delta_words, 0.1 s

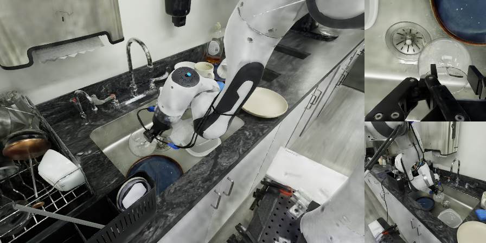R -87 570 565, -31 91 27, -65 1 -76, 45. Camera 565, 2 66 75, 100 -3 0

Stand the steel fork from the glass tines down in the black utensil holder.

R left 6 down 7 away 1 cw 1 tipleft 1 close 1
